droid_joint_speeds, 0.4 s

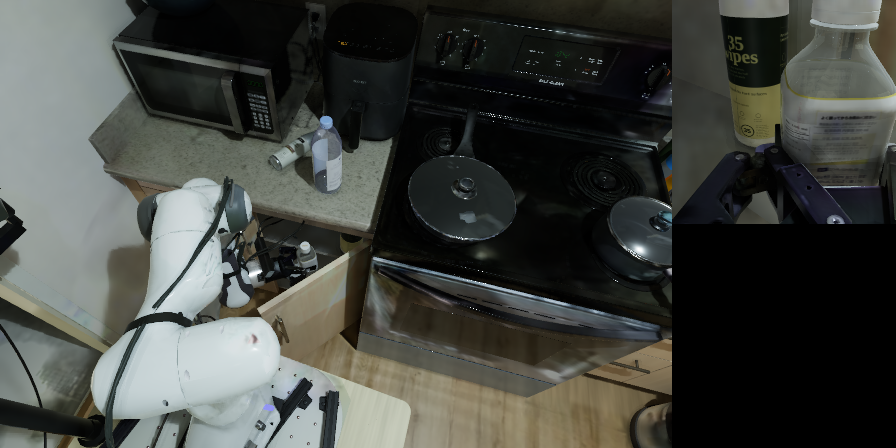R joints 31 86 3 -93 -99 97 1, 496 35 -260, 63 -76 -17, -77 -64 0, 56. Camera -63 -241 892, 52 17 -83, 32 -95 0

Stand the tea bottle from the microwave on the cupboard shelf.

[0.01, 0.03, -0.13, 0.13, -0.19, 0.15, -0.07, 0.81]
